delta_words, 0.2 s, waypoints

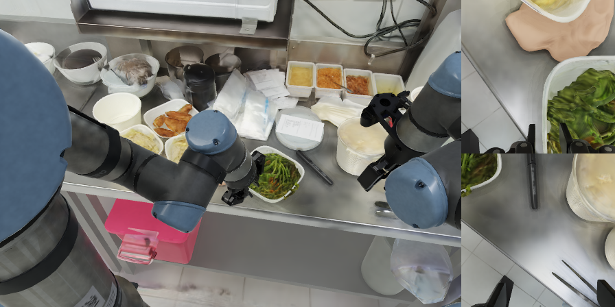R 309 567 431, -1 98 19, 86 -9 50, 87. L 40 652 468, 26 92 30, 59 -40 71, 27. Camera 714, -1 75 66, 100 1 0

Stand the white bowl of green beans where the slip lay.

R right 0 tipaway 0 open 1 L left 6 up 24 near 7 tipaway 0 open 40
